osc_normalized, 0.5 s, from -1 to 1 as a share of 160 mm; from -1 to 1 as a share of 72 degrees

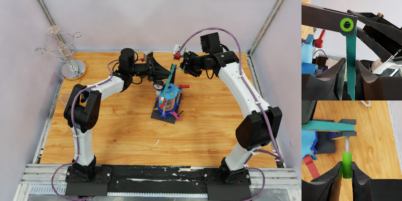R 413 -128 247, 44 58 -68, 90 -29 34, 15. L 386 -44 252, 11 -99 -6, 21 -4 98, 14. Camera -163 7 962, 50 3 -86, 2 -100 -2

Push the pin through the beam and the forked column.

[0.000, 0.000, 0.000, 0.000, 0.000, 0.000, 1.00, 0.008, 0.013, -0.003, 0.001, -0.037, 0.001, 1.00]
